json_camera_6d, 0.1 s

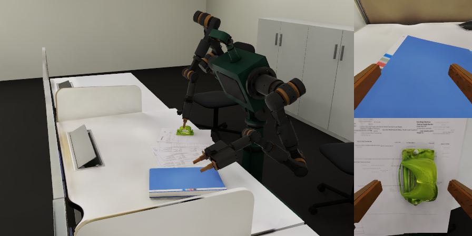R 45 30 2077, -18 92 35, 10 -34 94, 72. L 95 201 1530, -88 44 -17, -33 -31 89, 72. Camera 812, 0 -94 -34
{"right": {"position": [0.045, 0.030, 2.077], "rotation": [-0.980, -0.199, 0.030, 0.098, -0.340, 0.935], "gripper": 0.072}, "left": {"position": [0.095, 0.201, 1.530], "rotation": [-0.336, -0.845, -0.417, -0.327, -0.310, 0.892], "gripper": 0.072}}

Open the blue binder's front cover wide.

{"right": {"position": [0.043, 0.030, 2.073], "rotation": [-0.981, -0.191, 0.033, 0.098, -0.342, 0.935], "gripper": 0.072}, "left": {"position": [0.095, 0.201, 1.530], "rotation": [-0.338, -0.844, -0.416, -0.327, -0.310, 0.893], "gripper": 0.071}}
